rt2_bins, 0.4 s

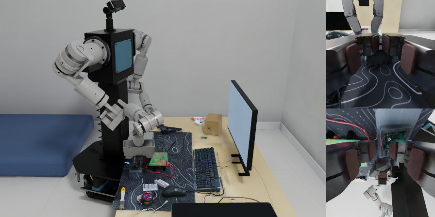R 283 -252 64, -27 59 -76, -92 -39 3, 40. L 223 -194 58, 24 -97 -8, -97 -24 -3, 20. Camera 940 -1678 962, -32 88 -34, 94 34 0

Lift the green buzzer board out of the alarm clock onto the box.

0 129 126 129 140 133 128 154 128 128 128 128 128 128 205
